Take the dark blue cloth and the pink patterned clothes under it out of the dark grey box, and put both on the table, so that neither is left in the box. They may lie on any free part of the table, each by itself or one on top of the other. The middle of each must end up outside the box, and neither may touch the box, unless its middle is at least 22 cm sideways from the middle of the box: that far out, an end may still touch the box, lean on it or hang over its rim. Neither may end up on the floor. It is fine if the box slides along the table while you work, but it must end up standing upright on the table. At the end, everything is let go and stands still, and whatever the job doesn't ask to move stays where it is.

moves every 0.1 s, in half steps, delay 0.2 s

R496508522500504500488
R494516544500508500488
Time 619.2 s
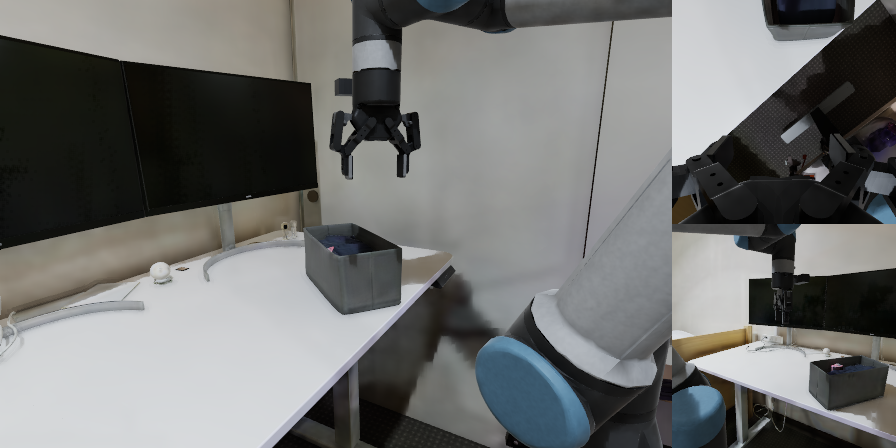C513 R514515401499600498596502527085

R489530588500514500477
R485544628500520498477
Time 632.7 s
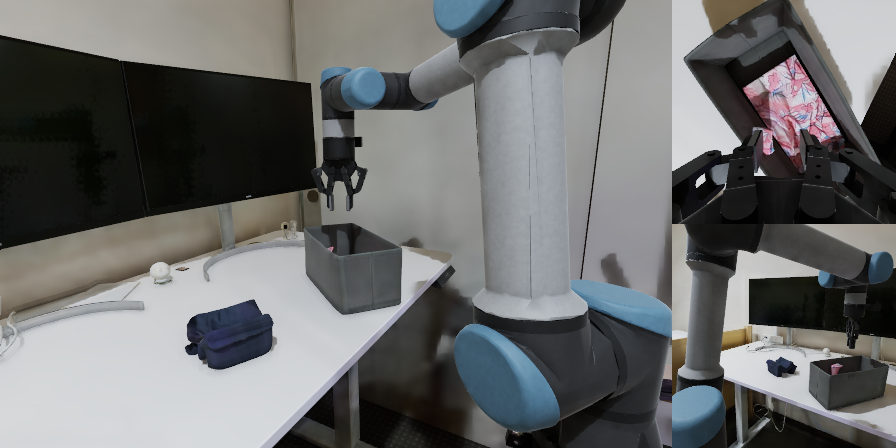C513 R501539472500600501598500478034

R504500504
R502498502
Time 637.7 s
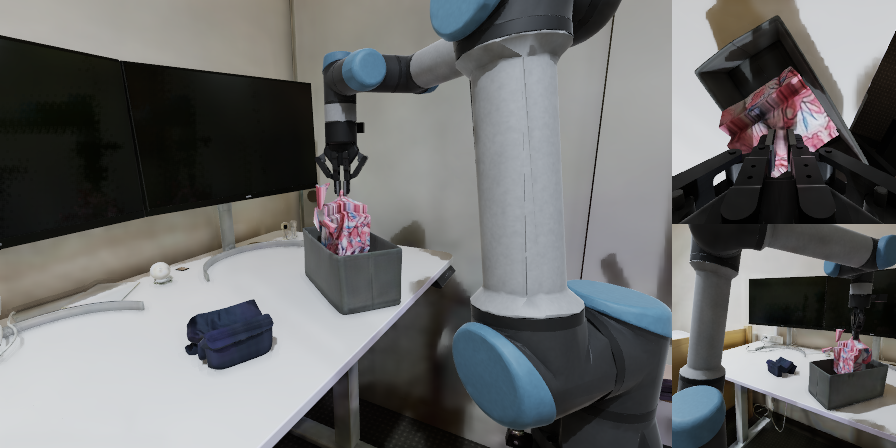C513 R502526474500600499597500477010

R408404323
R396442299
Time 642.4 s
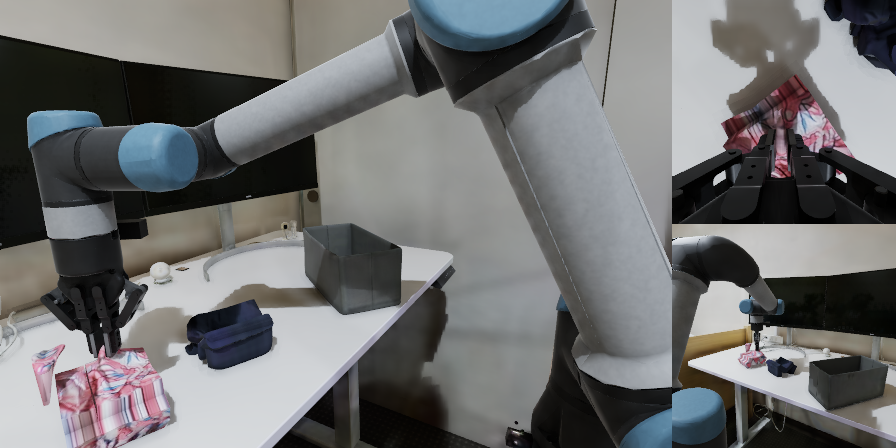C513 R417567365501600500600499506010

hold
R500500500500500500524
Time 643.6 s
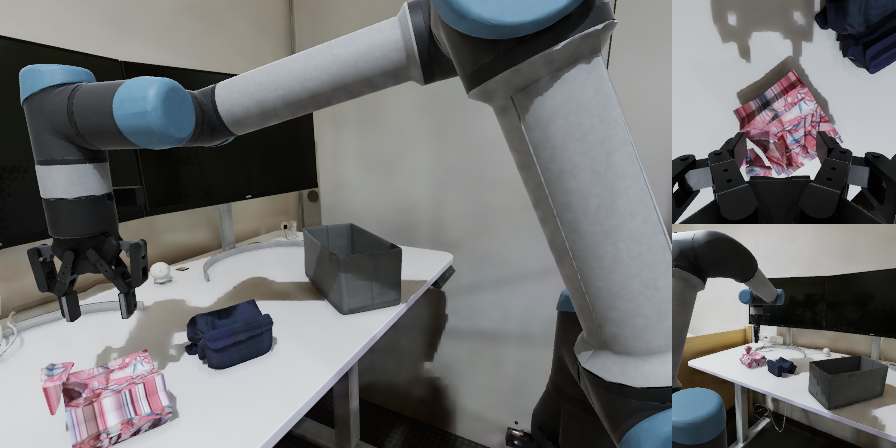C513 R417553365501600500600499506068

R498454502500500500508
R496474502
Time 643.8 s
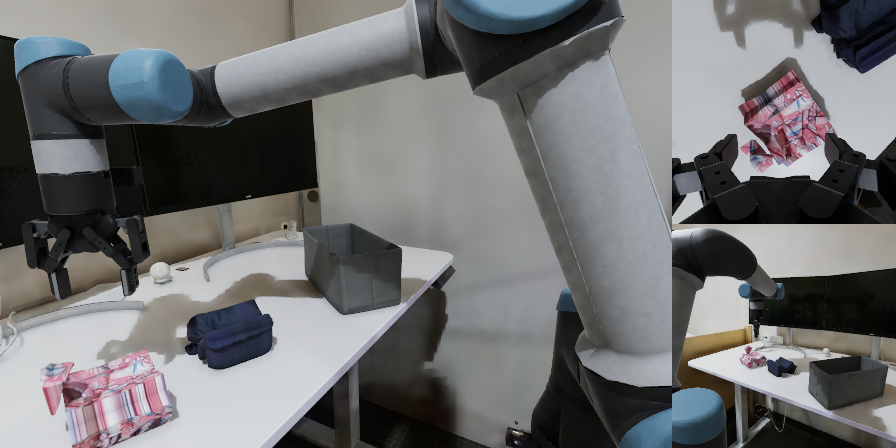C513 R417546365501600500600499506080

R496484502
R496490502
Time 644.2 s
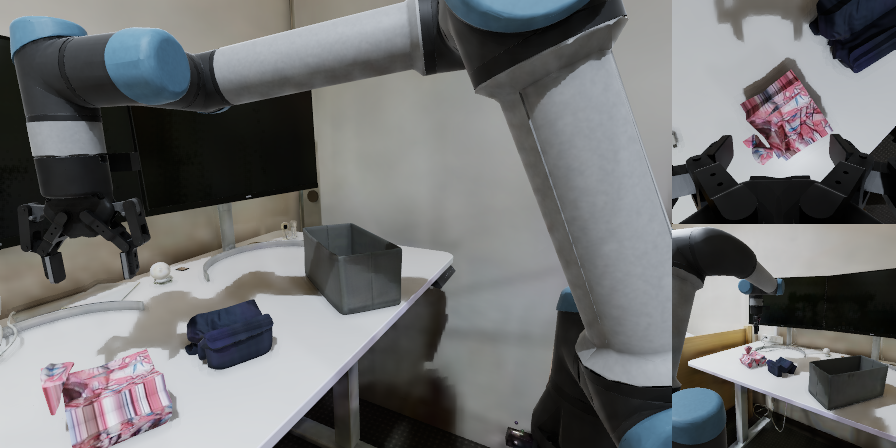C513 R417542365501600499600499506085

hold
hold
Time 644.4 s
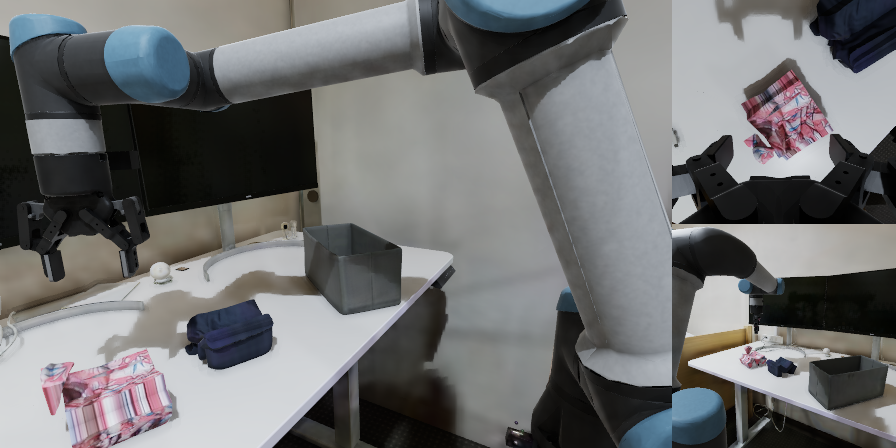C513 R417542365501600500600499506085

hold
hold
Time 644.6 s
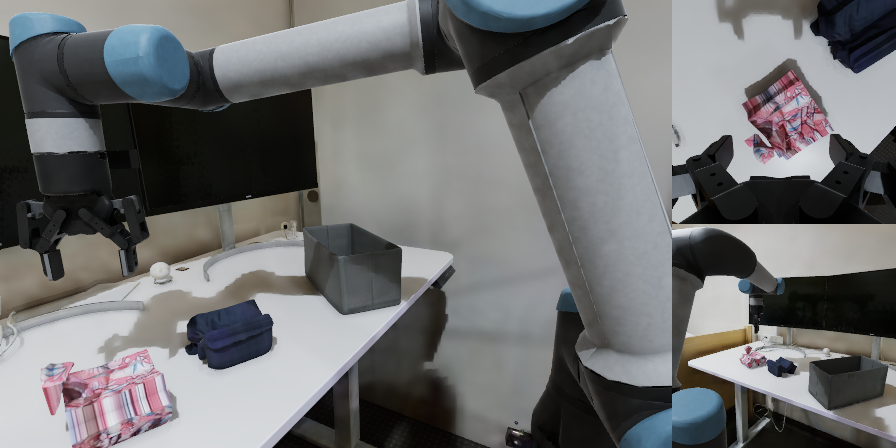C513 R417542365501600500600499506085

hold
hold
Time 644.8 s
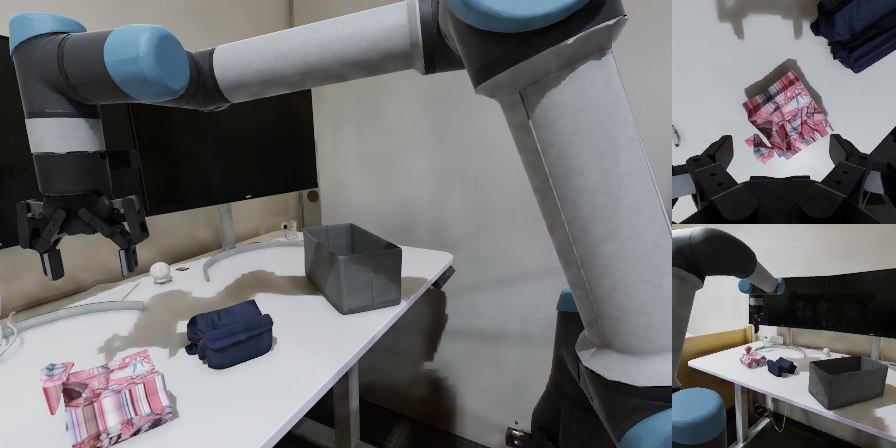C513 R417542365501600500600499506085

hold
hold
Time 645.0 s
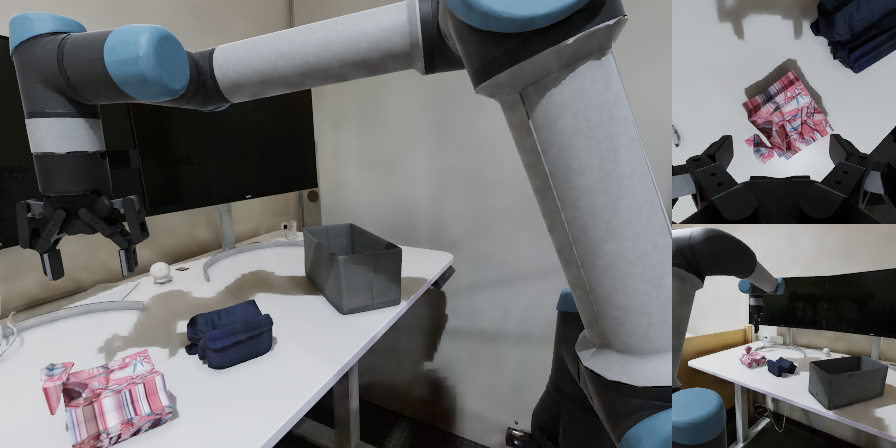C513 R417542365501600500600499506085

hold
hold
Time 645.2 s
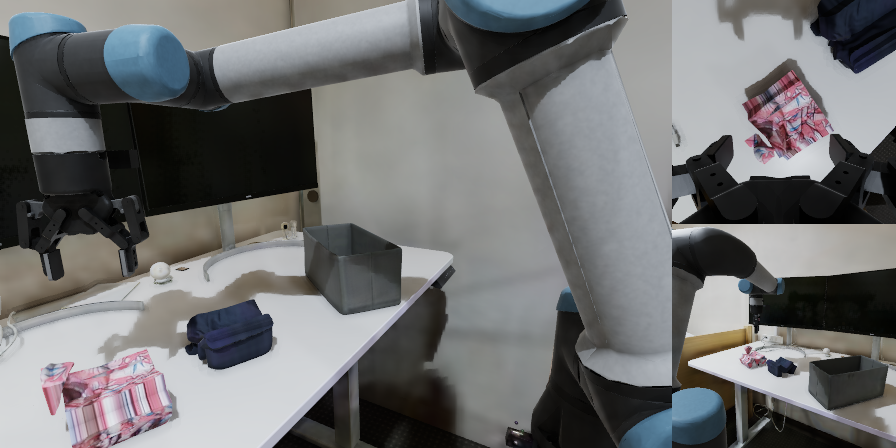C513 R417542365501600500600499506085

hold
hold
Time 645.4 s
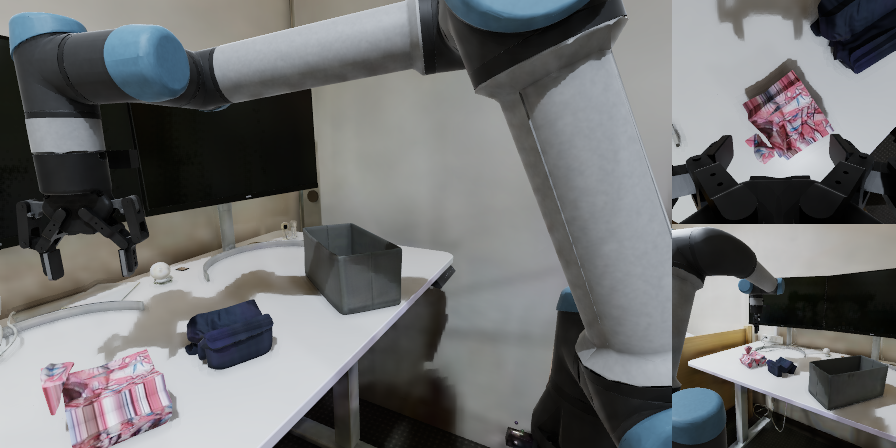C513 R417542365501600500600499506085

hold
hold
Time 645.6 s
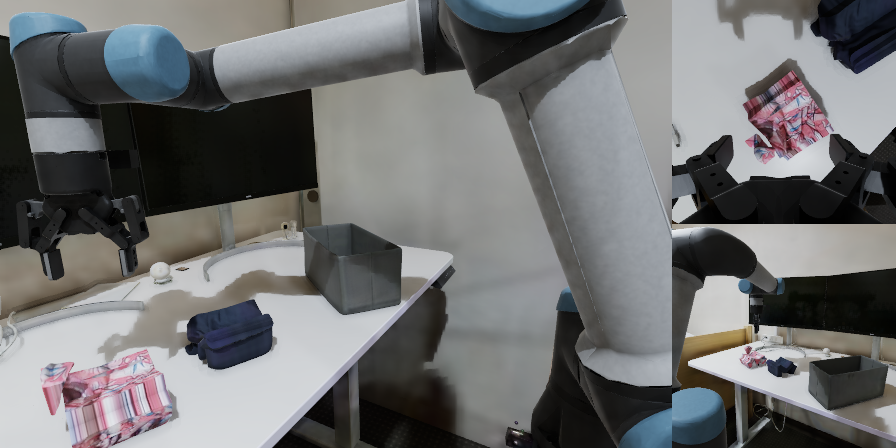C513 R417542365501600500600499506085

done
